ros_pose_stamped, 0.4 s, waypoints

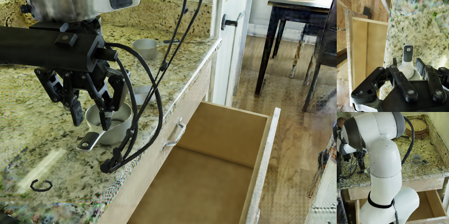R 468 202 87, -2 -1 -100, 94 33 -2, 46. Camera 159 443 379, 45 -67 -59, -83 -56 0
pose: {position: {x: 0.4679, y: 0.2024, z: 0.0869}, orientation: {x: -0.579, y: -0.815, z: 0.008, w: 0.007}}
gripper: {position: 0.0455}

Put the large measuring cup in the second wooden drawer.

pose: {position: {x: 0.4742, y: 0.2059, z: 0.0532}, orientation: {x: -0.576, y: -0.817, z: -0.002, w: 0.002}}
gripper: {position: 0.0457}
